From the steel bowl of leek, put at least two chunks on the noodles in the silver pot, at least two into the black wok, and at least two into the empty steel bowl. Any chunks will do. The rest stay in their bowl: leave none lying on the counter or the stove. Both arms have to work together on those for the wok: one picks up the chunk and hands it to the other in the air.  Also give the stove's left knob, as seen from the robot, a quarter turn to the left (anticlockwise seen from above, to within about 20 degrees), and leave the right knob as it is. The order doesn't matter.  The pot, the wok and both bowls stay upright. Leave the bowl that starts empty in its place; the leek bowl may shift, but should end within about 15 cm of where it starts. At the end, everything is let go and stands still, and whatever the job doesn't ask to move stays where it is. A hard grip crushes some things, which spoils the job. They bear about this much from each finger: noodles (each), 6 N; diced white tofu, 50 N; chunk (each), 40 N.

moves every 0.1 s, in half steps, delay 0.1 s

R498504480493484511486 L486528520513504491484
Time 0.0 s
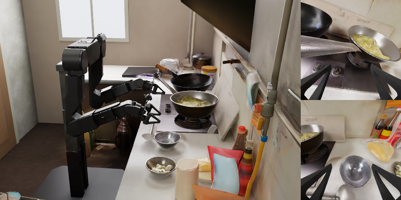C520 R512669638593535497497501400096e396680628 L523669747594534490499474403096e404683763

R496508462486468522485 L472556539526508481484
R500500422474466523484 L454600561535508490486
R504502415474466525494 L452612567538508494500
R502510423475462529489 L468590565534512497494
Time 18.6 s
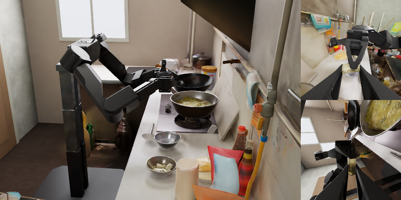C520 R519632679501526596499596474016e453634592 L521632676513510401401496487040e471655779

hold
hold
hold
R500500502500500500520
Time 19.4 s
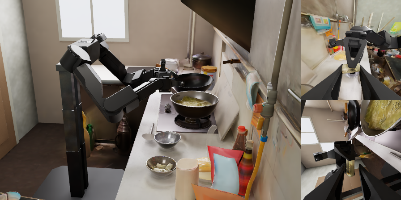C520 R519631679501526596499596474035e453634591 L520631676512510401401497487040e470655780

L506506501
L504506502
R497500468498502500500 L508508537505490506500
R496500436494506503500 L511508571507482509500
R494510402484512506500e454502462 L508512604509472511500
R489520395479514506500e448508465 L511518609515466513500
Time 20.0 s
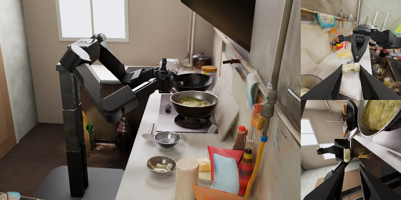C520 R519633665506535594495594466035e447632586 L525633690528517405405490471040e465656788

R482534399477518508500 L509518608518462514500
R477550390467522511500 L515516609518456514500
R475556376461524512500 L517520609520452516500
R472566382459524514500e441468456 L517522607520452518500
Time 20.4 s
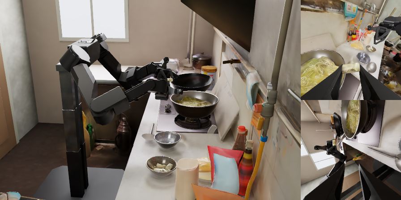C520 R517640645517552584484585450035e438629579 L530638710551533421420485442040e457656798

R469574389459522516500e446470463 L521518608520456516500
R467572395462522518500 L525522612518458516500
R470568384457524516500 L534530621518460516500
R470570384459522516500 L536534621516464518500
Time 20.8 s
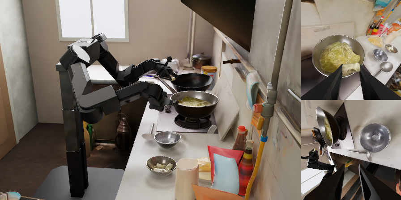C520 R512654618525578557463562431035e428621571 L537643735568551447446485417040e452654805

R470572386460524518500 L545540630514464519500
R470578382460526520500 L552546637514464519500
R470578378462526520500 L554548641514464521500
R471578374460528518500 L555546643514464521500
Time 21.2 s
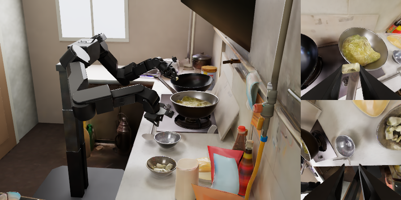C520 R508667595524593528446537425035e424616568 L546652760570564469469488406040e450650810

R471576376460528518500 L559540643514464519500
R468576381464528520500 L559532645512464519500e521472512
R473578392468526517500 L557536643512464519500
R476576400469522515500 L556540641510464519500
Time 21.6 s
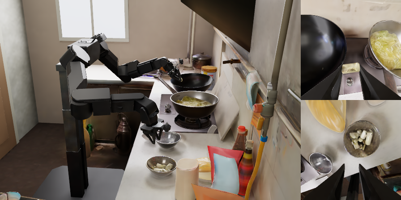C520 R505679571519598498430512430035e424615568 L557660786567574491493493400040e454645813

R481578428479516514500 L553552629510466519500
R485584453487512513500 L550564622510468519500
R494578481493506509500 L540586596506474519500
R495568494497504506500 L536598583502476518500
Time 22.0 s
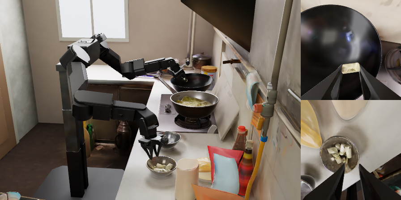C520 R503690561514598486424502435035e426618569 L567670809560580508514499401040e461640811

R496550500501502506500 L531606553500484516500
R496538504 L527608533497488514500
R497526508 L519588524499490510500
R497520510 L510570517499492510500
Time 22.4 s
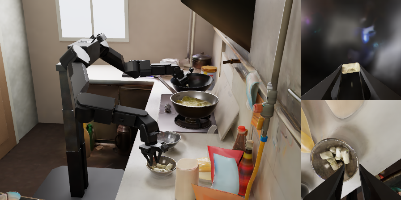C520 R503694559513598486423501436035e427620570 L572686816555583512522499402040e467638807

R497518512 L507544507501498506500
R497518512 L506528499
R499518514 L504514496
R497518512 L503506492
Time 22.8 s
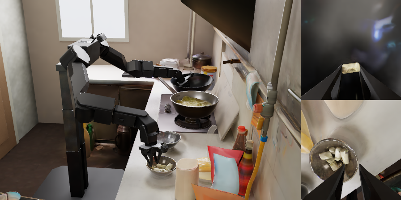C520 R503694560513598486424501436035e428621571 L572693819553584513524500403040e470637804

R497514512 L507498489500502500516
R496508504 L507496489500502500516
L507496489500502500511
L507498487
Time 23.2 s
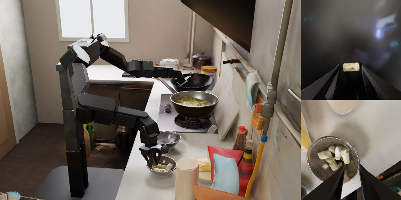C520 R503696561512598487424500435035e428621571 L572692818553584513524500403054e471636804

L505500489
L501500494
hold
hold
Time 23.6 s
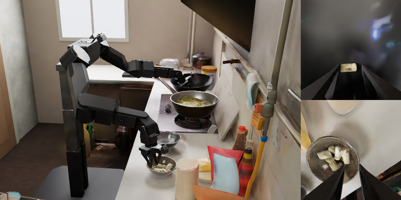C520 R503696561512598487424500435035e428621571 L573692817553584512523500403054e471636804

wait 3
R503502506500494500500
R505504510500488500500
R507504511500486500500
R507504511498486500500
R507504513498486500500
